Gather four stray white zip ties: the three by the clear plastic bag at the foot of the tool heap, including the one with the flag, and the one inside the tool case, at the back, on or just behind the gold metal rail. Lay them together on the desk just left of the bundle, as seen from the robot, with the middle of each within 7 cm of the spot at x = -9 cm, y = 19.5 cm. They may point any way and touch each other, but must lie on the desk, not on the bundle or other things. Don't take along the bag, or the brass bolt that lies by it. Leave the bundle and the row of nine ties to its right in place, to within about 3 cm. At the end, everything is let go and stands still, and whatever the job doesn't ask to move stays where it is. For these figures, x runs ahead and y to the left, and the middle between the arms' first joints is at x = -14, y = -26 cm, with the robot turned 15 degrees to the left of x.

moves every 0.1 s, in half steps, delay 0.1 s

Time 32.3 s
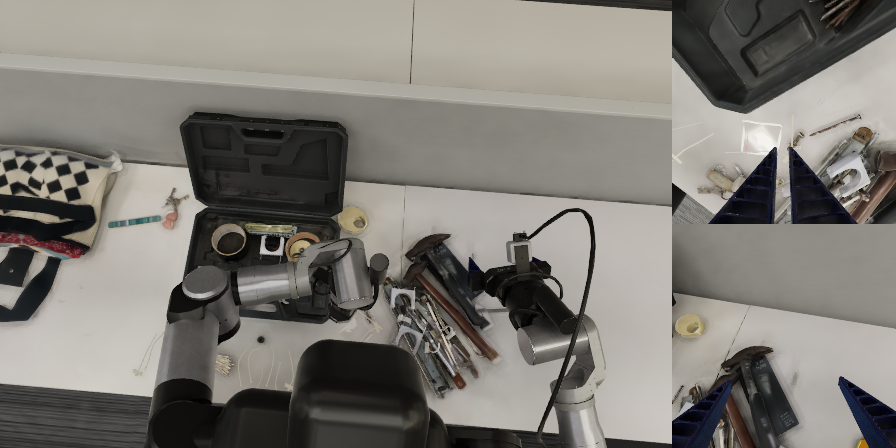C570 R588791337485562577599503517104e606758222 L514825314500600500556500583013e448749301

L506514504e510492505
L504520504e508494503
L500520504
L504516500
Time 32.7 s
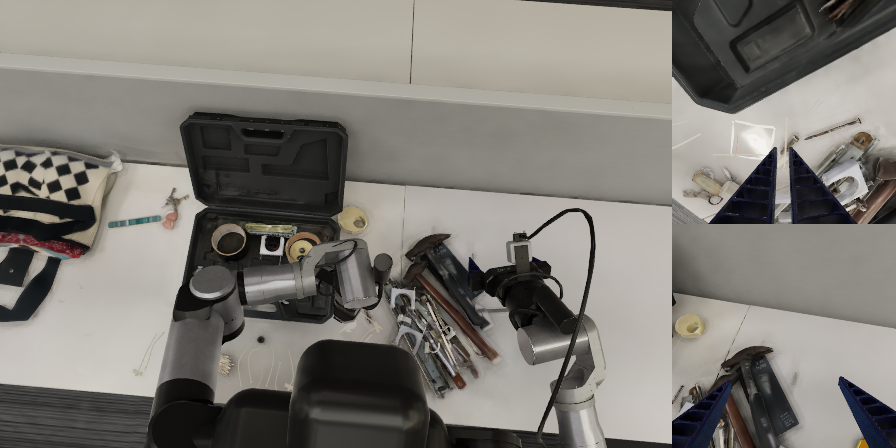C570 R588791337485562577599503517104e606758222 L515828315500600500555500583013e450749301

L502514500
L500512500
L500510500
L502510500
